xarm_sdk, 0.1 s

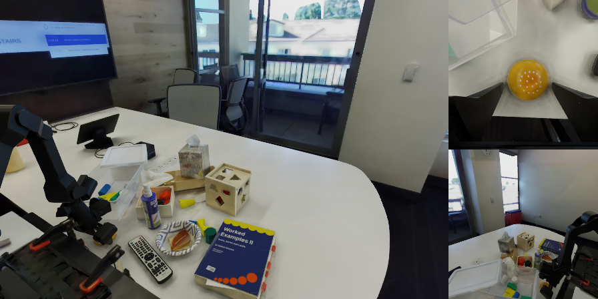R 309 142 16, 28 0 -96, 1 -100 0, 85. Camera -10 -533 640, 79 44 -43, 48 -87 -1
arm.set_servo_cartesian([309.5, 142.1, 15.6, 180.0, -16.3, 0.9])
arm.set_gripper_position(841)

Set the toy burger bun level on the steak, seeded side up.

arm.set_servo_cartesian([310.0, 142.0, 15.8, 180.0, -16.4, 0.9])
arm.set_gripper_position(796)
